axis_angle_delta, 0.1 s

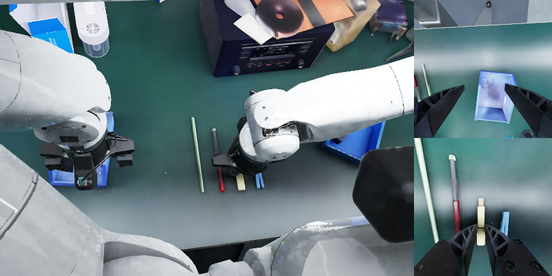R 262 -29 15, 0 0 -100, -1 -100 0, 13. L 277 273 122, 0 0 -100, 3 100 0, 89. Camera 22 194 843, 37 -18 -91, -14 -98 13

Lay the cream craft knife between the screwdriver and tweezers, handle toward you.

right position: 0.1 -0.1 0.0; rotation: -0.17 -0.30 -0.94 0.4; gripper: 3.0
left position: 0.0 0.0 0.0; rotation: -0.79 0.50 -0.35 0.1; gripper: 9.0
